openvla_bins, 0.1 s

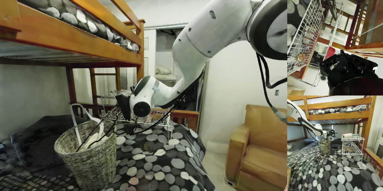R -62 -12 776, -16 -20 97, -33 -91 -24, 1. Camera 556, 0 -98 -20

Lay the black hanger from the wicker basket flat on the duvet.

125 130 121 119 129 138 45
